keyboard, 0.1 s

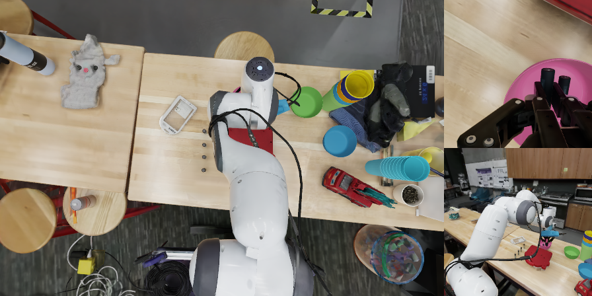R 84 921 225, 3 100 -2, -92 2 -40, 14. Camera 963, -3 100 6, 100 3 0

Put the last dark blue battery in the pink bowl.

> f2 x14
